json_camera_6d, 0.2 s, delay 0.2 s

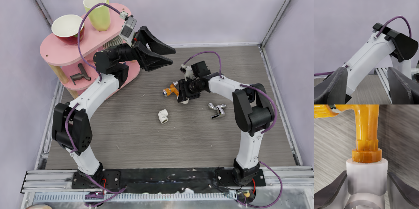R 126 -29 1065, -50 16 85, 83 -20 53, 37. L 37 -154 657, 91 -5 -41, -21 80 -56, 42. Camera 955, -3 -48 -88
{"right": {"position": [0.126, -0.029, 1.065], "rotation": [-0.248, -0.968, 0.032, 0.828, -0.195, 0.525], "gripper": 0.037}, "left": {"position": [0.037, -0.154, 0.657], "rotation": [-0.355, -0.598, -0.718, -0.213, 0.800, -0.561], "gripper": 0.042}}

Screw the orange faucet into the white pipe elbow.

{"right": {"position": [0.128, -0.027, 1.065], "rotation": [-0.244, -0.969, 0.046, 0.835, -0.186, 0.518], "gripper": 0.000}, "left": {"position": [0.037, -0.154, 0.657], "rotation": [-0.355, -0.599, -0.718, -0.213, 0.800, -0.562], "gripper": 0.042}}
